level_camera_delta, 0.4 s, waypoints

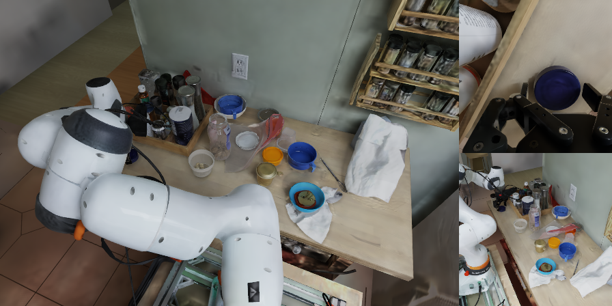R -390 840 687, -1 100 0, 17 0 -99, 79. Camera 854, 0 77 64, 100 0 0

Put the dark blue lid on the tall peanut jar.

R500499498500500500497
